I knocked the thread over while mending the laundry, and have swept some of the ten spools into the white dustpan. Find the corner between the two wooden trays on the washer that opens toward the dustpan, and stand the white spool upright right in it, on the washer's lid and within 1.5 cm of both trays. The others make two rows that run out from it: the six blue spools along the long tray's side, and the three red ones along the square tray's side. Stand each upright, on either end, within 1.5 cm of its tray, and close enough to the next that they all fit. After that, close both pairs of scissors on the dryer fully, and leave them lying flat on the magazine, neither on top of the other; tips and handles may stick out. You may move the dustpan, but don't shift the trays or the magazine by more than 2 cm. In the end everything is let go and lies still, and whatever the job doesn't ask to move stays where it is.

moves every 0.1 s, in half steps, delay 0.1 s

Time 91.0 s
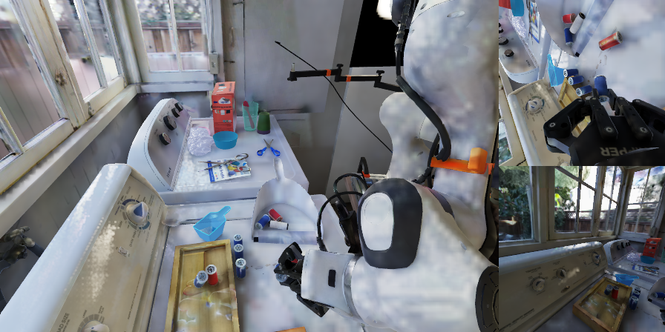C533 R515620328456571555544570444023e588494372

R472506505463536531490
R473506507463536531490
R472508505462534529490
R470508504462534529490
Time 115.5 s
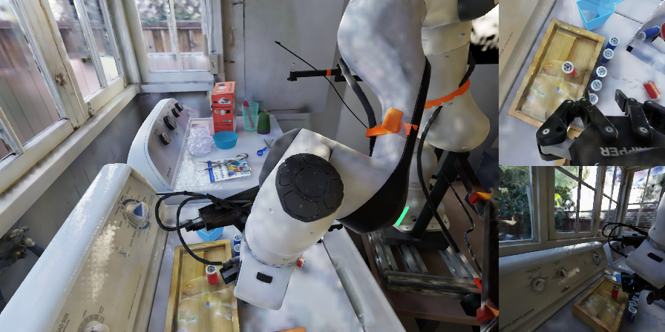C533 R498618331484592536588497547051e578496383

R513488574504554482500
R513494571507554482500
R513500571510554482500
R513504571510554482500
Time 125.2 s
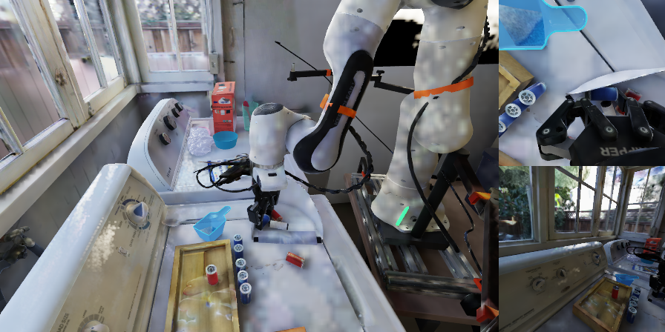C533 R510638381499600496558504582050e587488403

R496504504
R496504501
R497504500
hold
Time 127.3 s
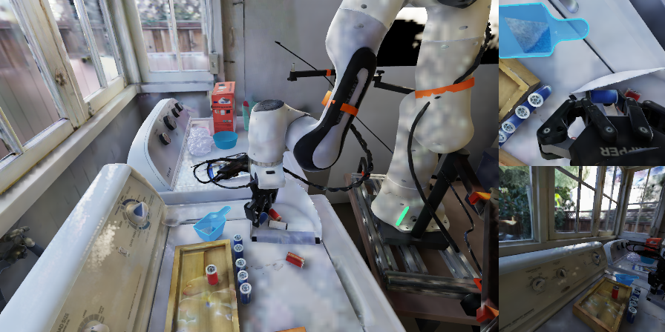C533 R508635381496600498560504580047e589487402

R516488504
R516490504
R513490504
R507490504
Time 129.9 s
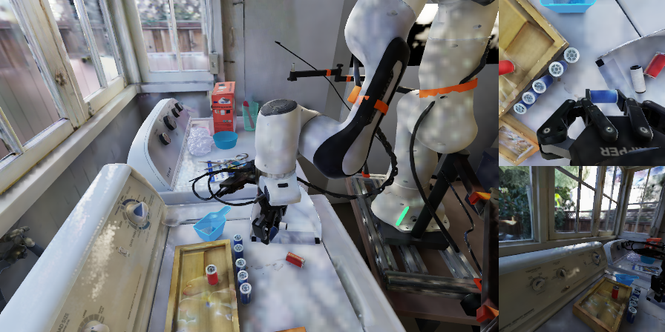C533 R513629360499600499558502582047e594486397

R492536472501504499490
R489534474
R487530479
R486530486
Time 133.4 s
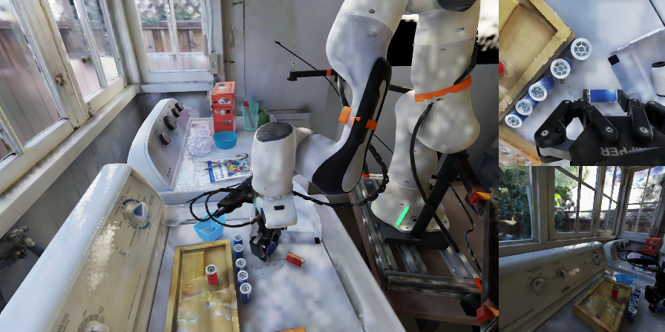C533 R512638356500600500559500581056e584490397

R503440500
R506442500493514504500
R507452504487528510500
R513468513483538511487
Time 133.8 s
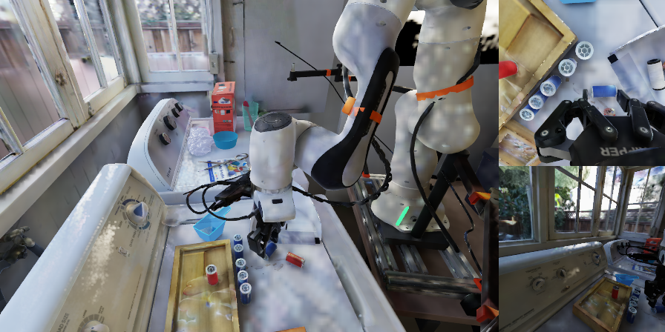C533 R511632355500600499563501578056e587488396

R515480521481544513487
R517486523480550514489
R517488526479552515500
R517488526477552514500
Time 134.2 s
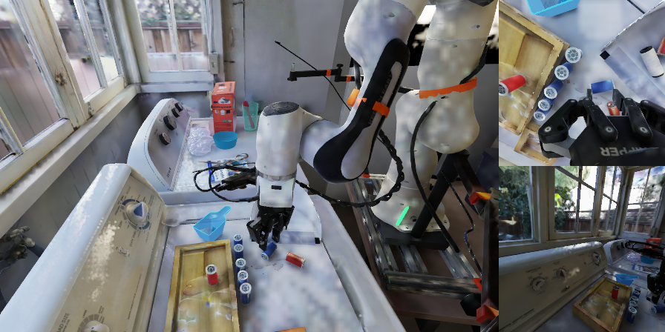C533 R512629355496599490578510561043e593486396

R517486528479552513500
R514486531479548513500
R511488534480548511500
R511488534479546510500
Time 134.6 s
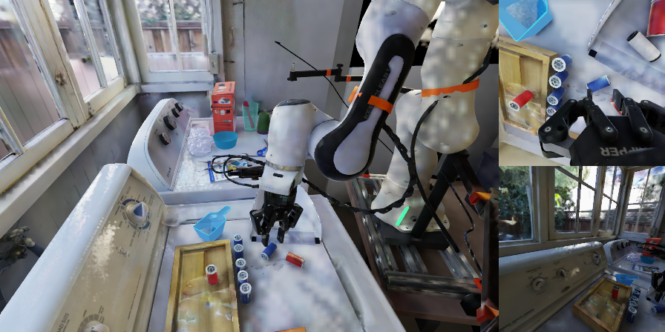C533 R514628356489597479592518535043e598484395

R512490535479546510500
R512492535480546508500
R511492537482546507500
R511494540480546505500
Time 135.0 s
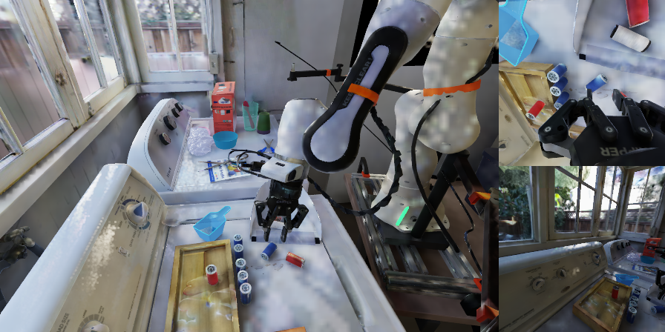C533 R516628357482593468597521508043e601484394

R511494540479544504500
R511496543479544501500
R514496540476544498500
R515498535472542497500
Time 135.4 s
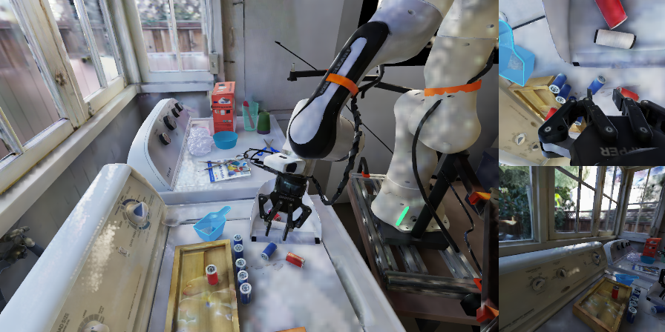C533 R516627359474589461596520481043e602483395

R515498533472542497500
R514498531470542495500
R514500531470540495500
R511502528472538494500
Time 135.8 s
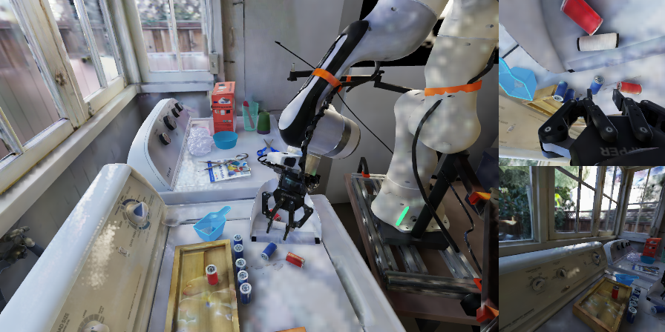C533 R517627360468582453590510457043e602483396

R511506528475536494500
R510504527483524497500
R511506526493514499500
R511506526500508500500
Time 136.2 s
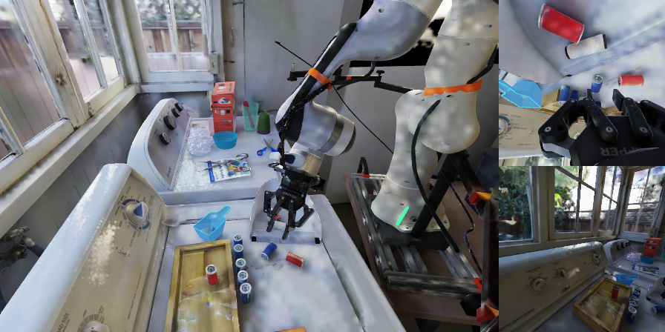C533 R517627361464577447582500443043e602483397

R511506523
R513506521
R514506523
R513506521
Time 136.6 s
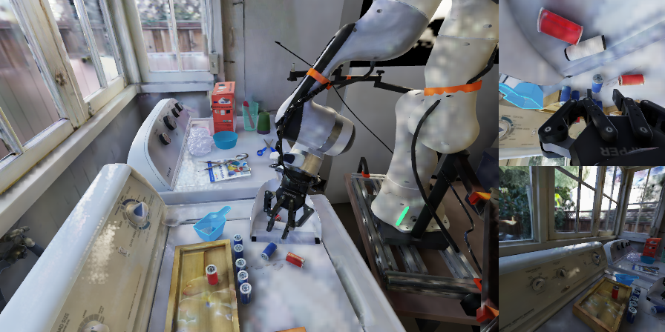C533 R517627361463576447581499442043e602483397

R510502518
R504498513
R500496506
hold
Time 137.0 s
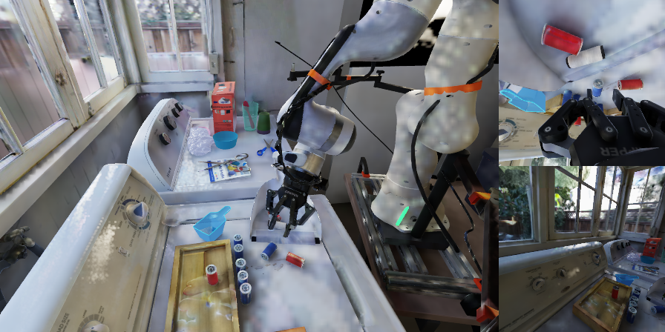C533 R518628364462577448580499441043e602483397

hold
hold
hold
hold
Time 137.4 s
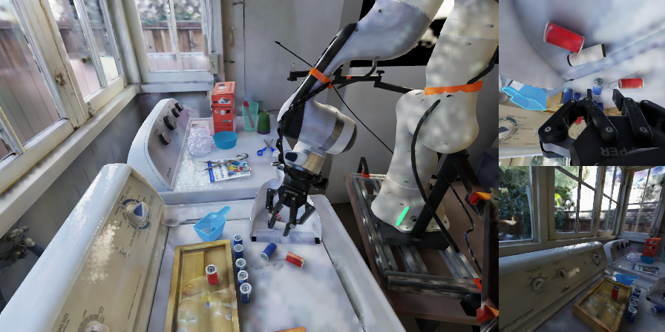C533 R518627364462577448581500441043e603483397

hold
hold
hold
hold
hold
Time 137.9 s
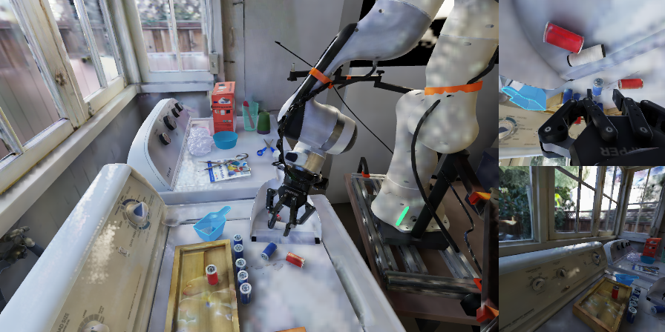C533 R518628364462577449581500441043e603483397

hold
R492514489507498493500
R482526479517498486500
R476540467516498487500
R471550459509498489500
R476548467503498492500
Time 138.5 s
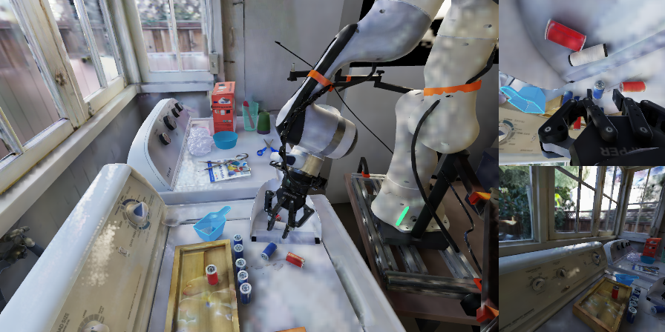C533 R517629362464581454581502442043e600484396

R479546479501500493500
R482540487
R483530489
R485522490
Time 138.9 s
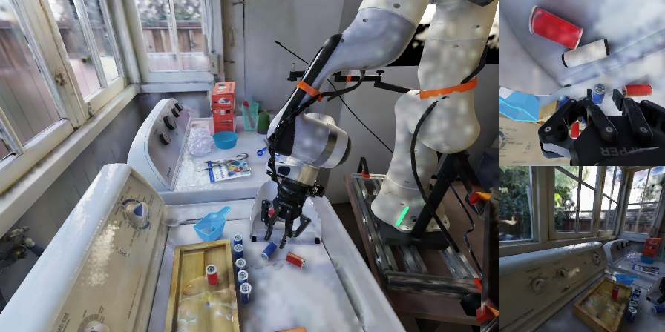C533 R516634359467583454581500442043e592486396

R487516493
R489512494
R490510496
R490508496
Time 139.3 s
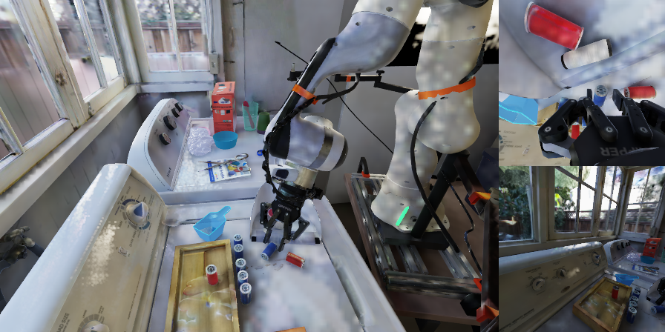C533 R515636358467583454581500442043e590487396

R492508494
R493508496
R496506499500500500460
R496504501500500500460
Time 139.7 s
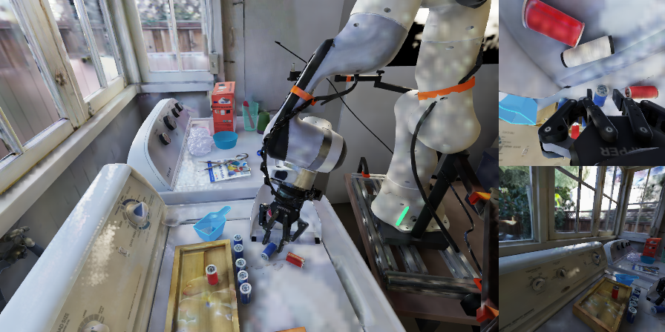C533 R514636358467583454582500442042e589488396

R497502503500500500460
R499500501500500500469
R500498500500500500477
R503498500500500500477
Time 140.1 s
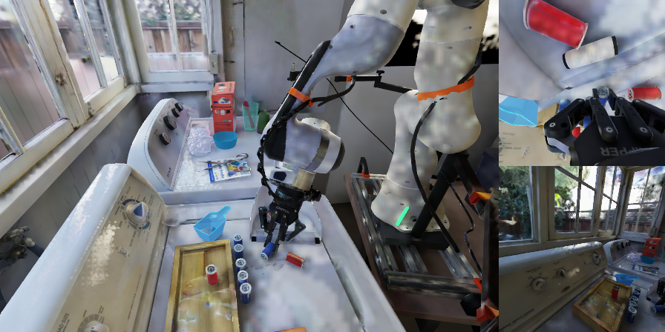C533 R513637358467583455581500442023e588488396

R503498500500500500477
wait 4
R504476504
R507454507
R507456507
R508460506
R514474503
R516484499
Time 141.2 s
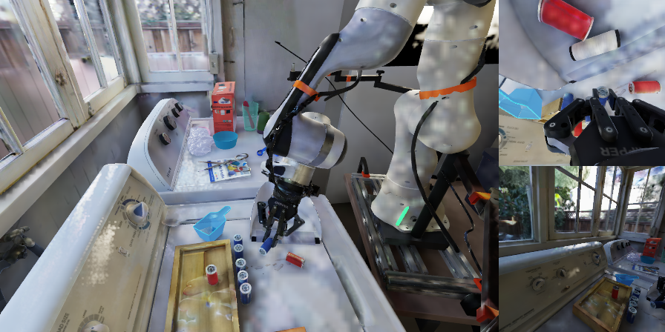C533 R512633359467583455581501442023e592486396

R516490499
R514492497
R510492496
R506492497
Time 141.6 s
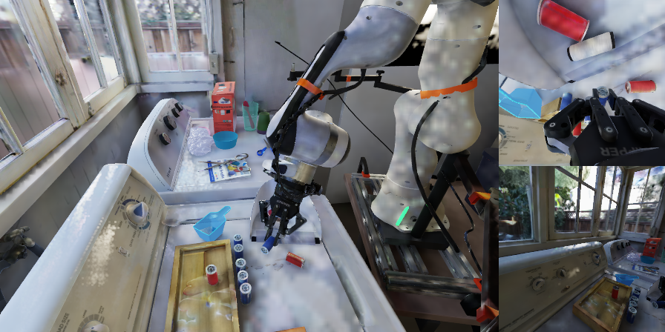C533 R514632359467583455581501442023e594486396

R501494499
R500496500
hold
hold
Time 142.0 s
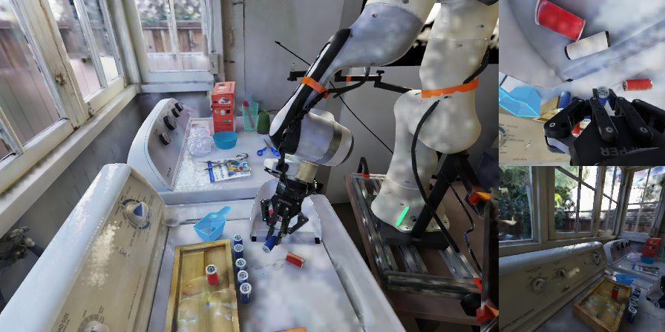C533 R515631359467583455581501442023e595485396

hold
hold
hold
hold
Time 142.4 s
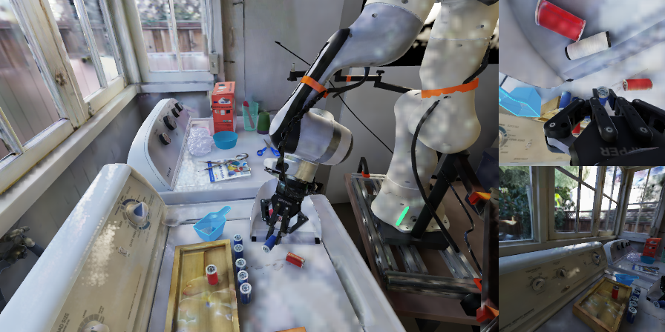C533 R515631359467583455581500442023e595485396

hold
R501490496497484497490
R501478493494468497490
R502468490493456493490
R502462490493454493490
R502464484496452490490
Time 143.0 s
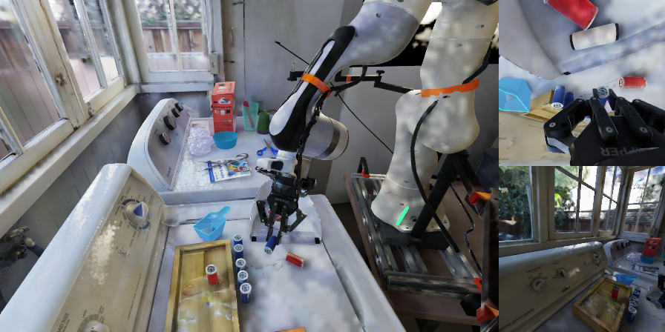C533 R515629357478582447590497457023e596485397

R497466477497452489490
R489470469499452487490
R482474464502454487490
R476480462506454486490
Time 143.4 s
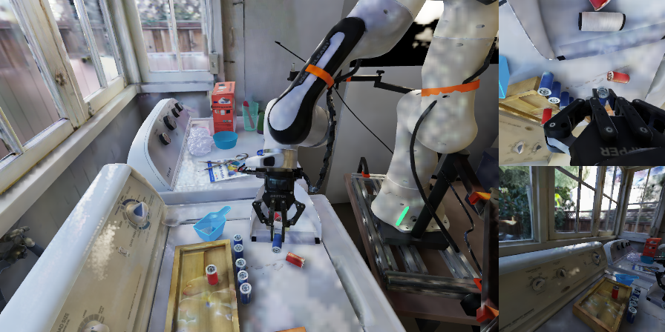C533 R518624354499583444598490484023e597484398

R474486459509454486490
R471492456510454485490
R467496452513454485490
R465498447516454487490
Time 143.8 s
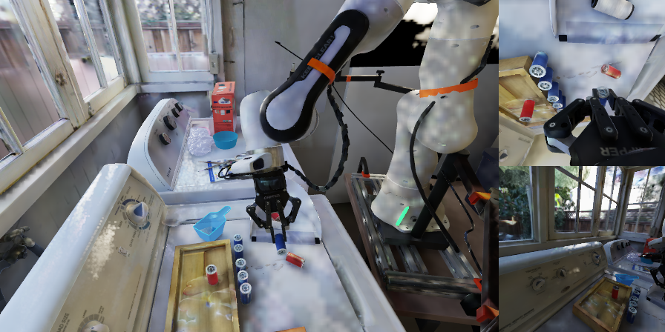C533 R518620350519586452598483508023e593486399

R464500443519456487490
R462502439521456490490
R464502437524458493490
R462504436527458496490
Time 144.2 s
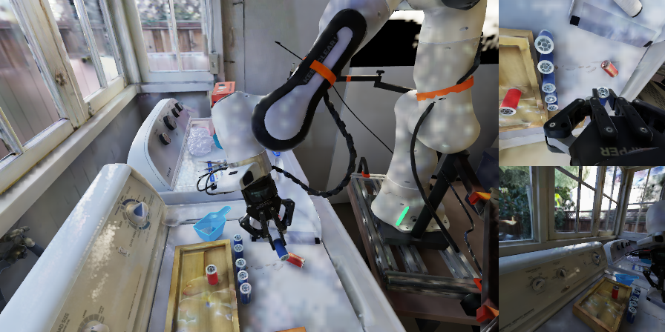C533 R517619345534589470592475529023e585489397

R464504435528460497490
R464506435531460500490
R464508435531462503490
R467510435532464507490
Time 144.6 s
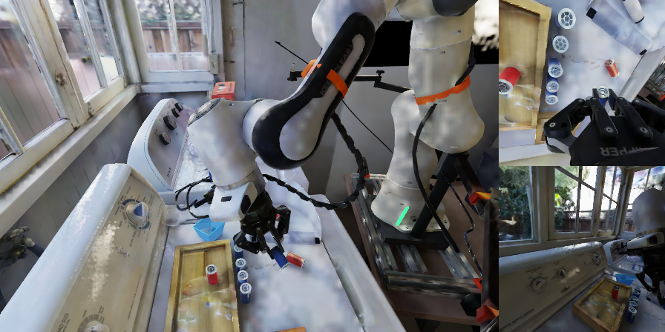C533 R515618339538592495584468544023e579493393

R467510435532466510490
R468512436532466513490
R468512436532468516490
R469516437532470522490
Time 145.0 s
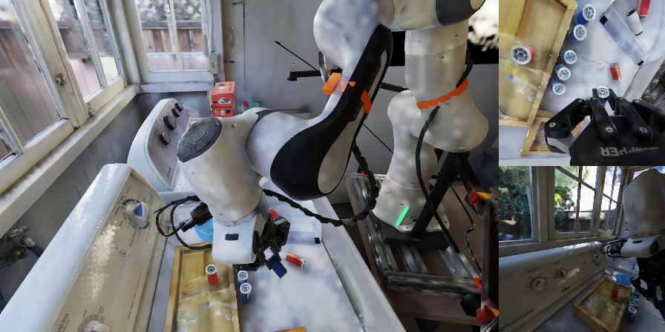C533 R512617333531593520577464553023e575497386

R471518439531470526490
R474520442529472527490
R475520443528472529490
R476520445527474533490
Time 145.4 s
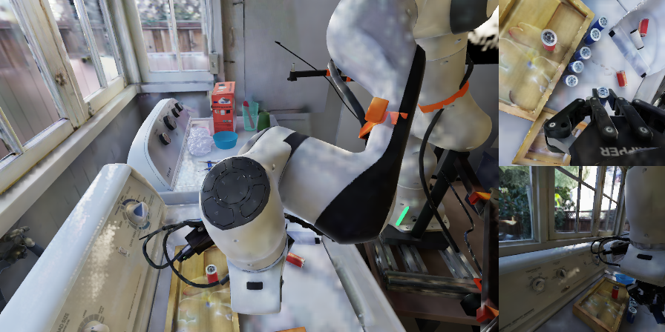C533 R509618327512591540573464559023e574500378

R476520447524474536490
R479522450522474537490
R482524453521474538490
R485528456518474541490
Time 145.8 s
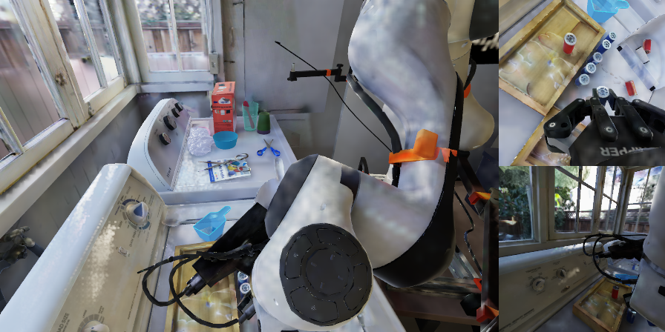C533 R506618322488584552570470564023e576502371

R489530460514476543490
R490534462509474544490
R490538465507474544490
R490542467501474544490
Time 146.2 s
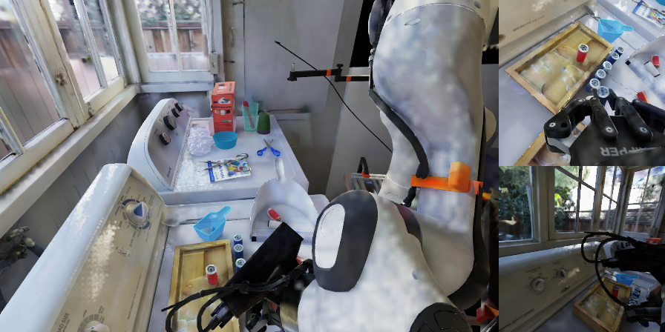C533 R503619319462572558568479570023e578503366

R492544472498472544490
R495546477498474541490
R499546484497476537490
R499548490496482524490
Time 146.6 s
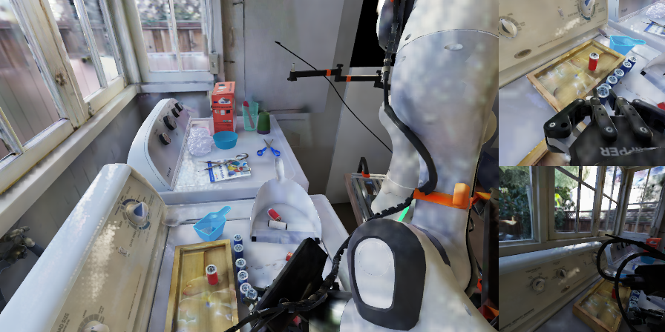C533 R500621317438558553562494578023e581503363

R499548493496488510490
R497544494494494500490
R499538490494496497490
R499538487496496496490
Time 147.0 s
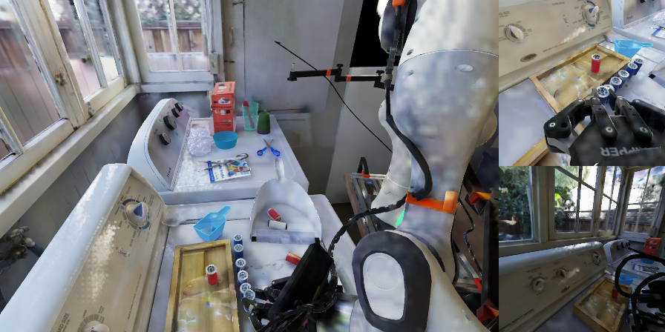C533 R498624319431552551559499581023e581504361

R502542487496496496490
R502542487494496494490
R503544486494496494490
R503542486494496494490
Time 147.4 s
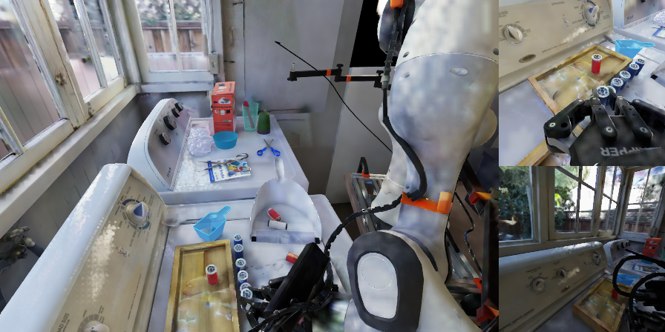C533 R497625319431551550559500581023e581505361

R506540486494496494490
R507538485496496493490
R507534485496496493490
R507534485496496493490
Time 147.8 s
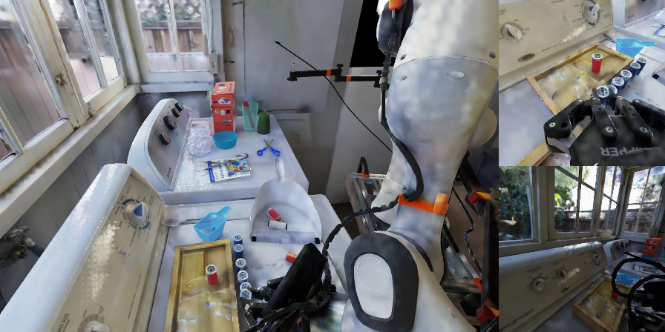C533 R497626320431552550559500581023e580505361

R507532485496496493490
R507532485496496493490
R507528487
R504518490
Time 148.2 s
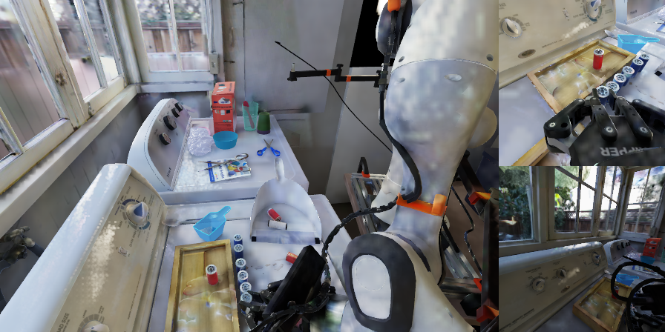C533 R497628319431554549558500582023e580505361

R503508492
R501502493
R501502493
R500502494
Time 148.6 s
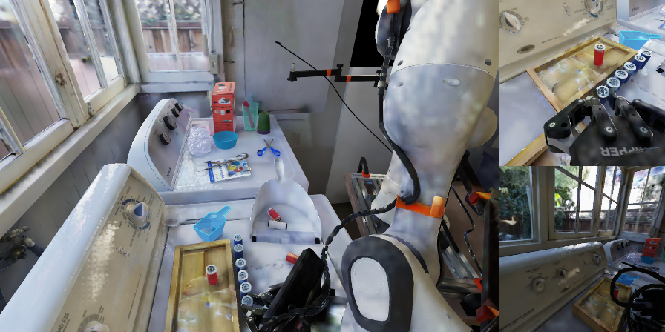C533 R498630318431554548557500582023e580506360

R499502496
hold
hold
hold
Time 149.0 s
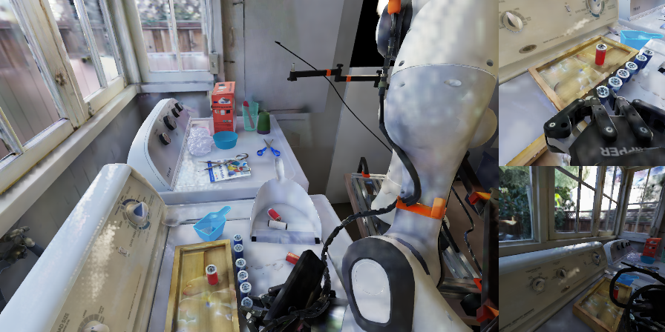C533 R497630317431554548557500582023e580506360

hold
R503502503
R503502503
R503502503
R503502503
R503504503
R501508504
R501508504
R501508504
R501508504501500501514
R501508504
R501508504
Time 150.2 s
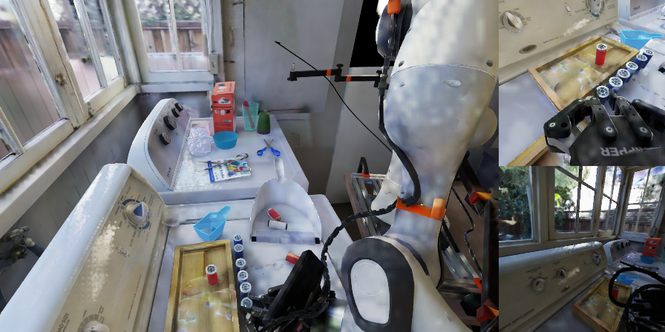C533 R497630317431555548557500582026e580506360

R500504503500500500496
R496490499499500501489
R494480494497500503490
R494480494
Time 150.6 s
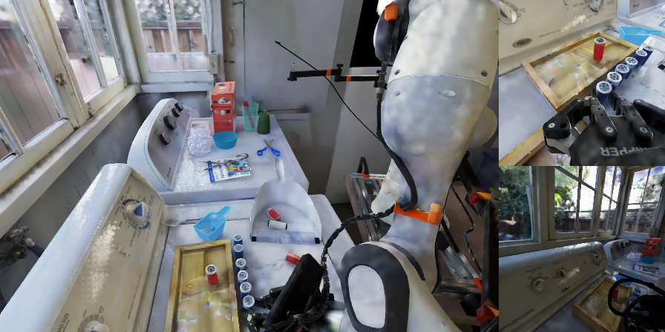C533 R498633318432555549557498582026e579508359

R497482497
R501486501
R503490503
R504494504
